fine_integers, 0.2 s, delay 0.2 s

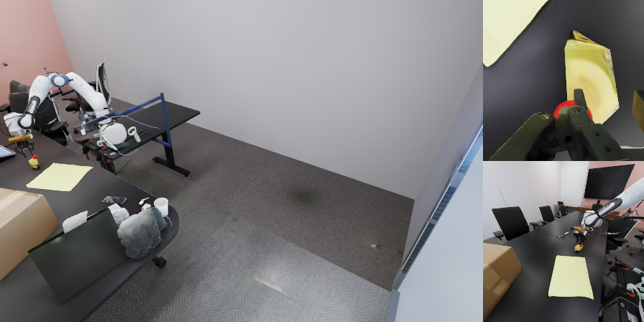R 623 -112 93, 7 23 -97, 95 -32 0, 43. Camera 1096 2337 1281, -67 -48 -56, -58 81 0
62267,-11211,9284,-24212,-17450,-2933,4267

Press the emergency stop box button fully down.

59273,-12148,9069,-24477,-17476,-2520,4
